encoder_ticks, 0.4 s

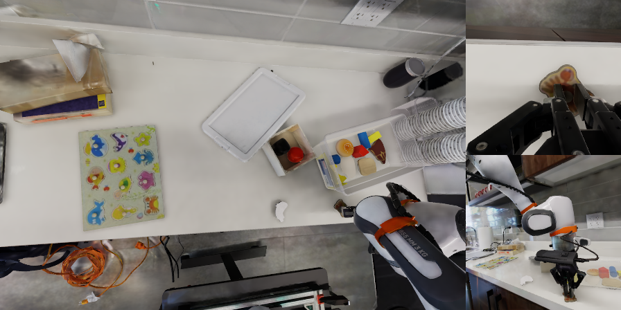R joints 1 12 -41 -142 16 150 -54, 368 -312 18, 0 0 -100, -1 100 0, 16. Camera 454 200 700, 16 -17 -97, -4 -99 17
2060,2181,1581,438,2230,3753,1436,16

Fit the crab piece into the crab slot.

2056,2185,1582,445,2234,3745,1432,0
